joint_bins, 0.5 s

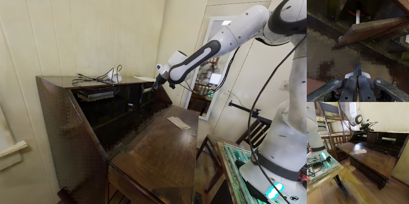R joints -19 14 1 -122 -8 171 -35, 676 -221 214, 53 -20 -82, 30 -86 41, 0. Camera 391 488 385, 32 -89 -32, -91 -38 17

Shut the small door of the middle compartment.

142 152 119 159 119 121 143 0
